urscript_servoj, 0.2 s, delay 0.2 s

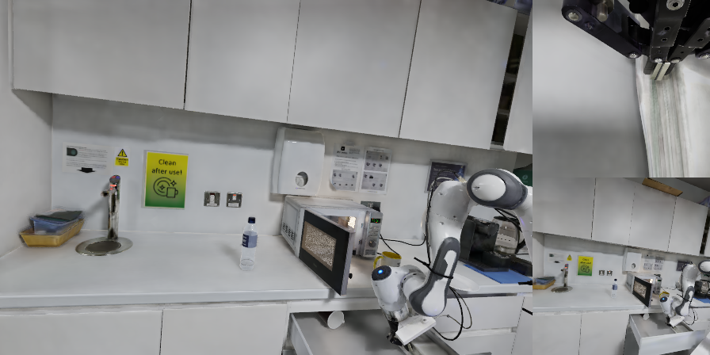R joints 4 22 7 -146 -49 142 74, 355 3 -161, -15 -48 -87, -25 -83 50, 0. Camera -115 962 509, 86 -50 -11, -49 -87 11
servoj([0.0765, 0.3792, 0.1142, -2.5460, -0.8623, 2.4792, 1.2843])
rq_move(255)

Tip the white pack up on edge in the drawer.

servoj([0.0030, 0.1478, 0.1208, -2.6777, -0.7652, 2.4874, 1.1094])
